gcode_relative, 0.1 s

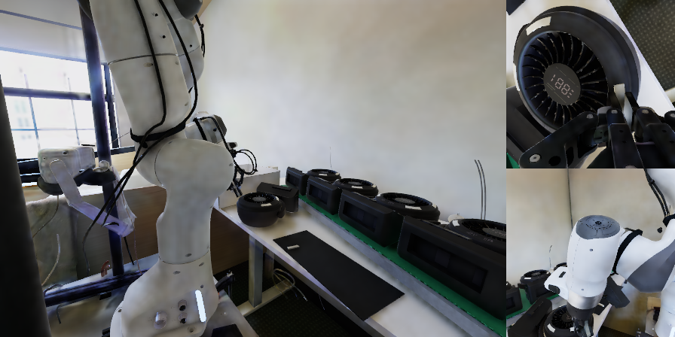R 270 289 117, 38 -23 -90, -77 45 -45, 11. Camera -75 -438 381, 48 85 -20, 87 -49 1

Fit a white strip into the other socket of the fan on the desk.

G91 G1 X0.5 Y-0.6 Z-1.6 A0.0 B0.0 C0.0 S0.3
